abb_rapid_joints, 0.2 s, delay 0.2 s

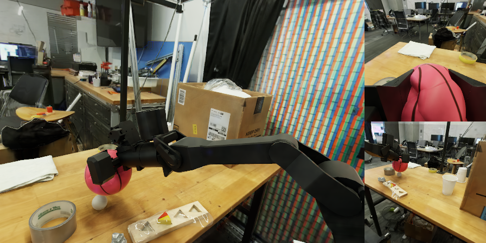R joints 17 114 92 2 -4 -2, 574 184 149, 87 34 -35, 36 -93 0, 52. Camera 109 368 412, 68 -67 -29, -67 -73 11
MoveAbsJ [16.5,114.3,92.2,1.7,-4.4,-1.7], vmax, fine, tool0;
g_MoveTo 51.8;

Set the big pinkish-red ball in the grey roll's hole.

MoveAbsJ [29.3,123.9,108.9,-5.3,-0.4,-0.4], vmax, fine, tool0;
g_MoveTo 41.6;
